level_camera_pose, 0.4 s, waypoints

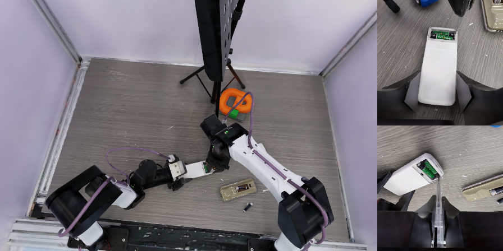R 92 822 188, -5 100 3, 94 6 -33, 10. L 1 873 186, 90 32 31, 32 0 -95, 56. Camera 892, 1 92 40, 100 -1 0
R523705297495600503594506467010 L500718296590532531532500405056

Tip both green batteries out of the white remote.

R523706295492598519594514468000 L500718297589532532534501406016
